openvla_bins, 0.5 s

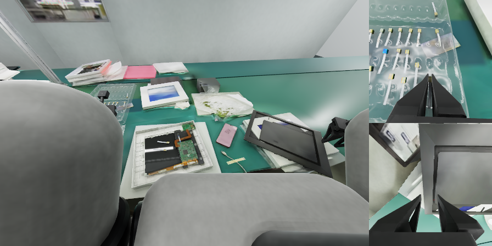R 578 77 428, 1 68 74, -84 -39 37, 35. L -414 -53 643, -4 5 100, 100 -6 4, 6. Base. Camera 447, 0 -69 -72

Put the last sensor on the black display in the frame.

128 128 128 128 128 128 99 146 119 103 126 142 138 3 128 128 128
